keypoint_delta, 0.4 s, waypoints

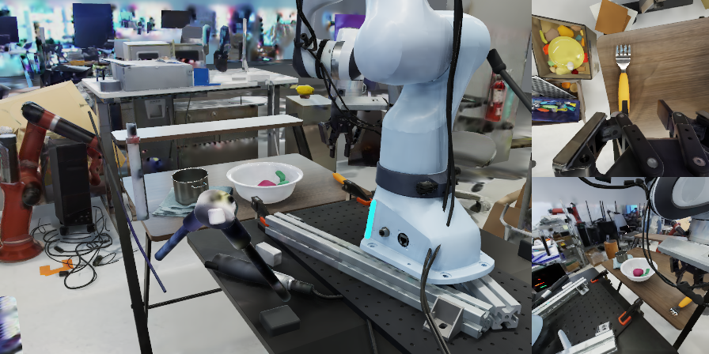R 214 395 1314, -5 100 -1, -96 -5 -29, 43. Camera 493, 0 33 94, 100 0 0

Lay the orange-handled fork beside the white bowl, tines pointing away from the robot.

R511508513508497500516503503
